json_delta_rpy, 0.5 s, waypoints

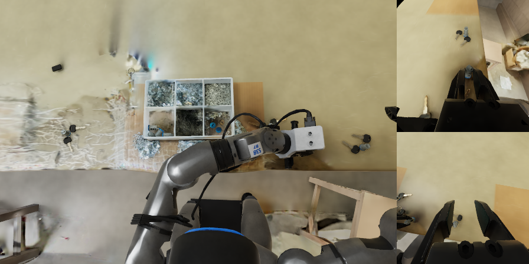R 327 -390 129, 63 11 -77, 18 -98 0, 36. L 253 -229 40, 0 -81 -59, -100 -1 2, 13. Camera 150 6 701, 21 6 -97, 1 -100 -6

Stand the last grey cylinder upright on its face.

{"right": {"position": {"x": 0.8, "y": -0.2, "z": 0.7}, "rotation": {"roll": -0.1, "pitch": -0.1, "yaw": 0.0}}, "left": {"position": {"x": 6.3, "y": -27.9, "z": -6.0}, "rotation": {"roll": -8.7, "pitch": -0.3, "yaw": 8.9}, "grip": 0.00}}
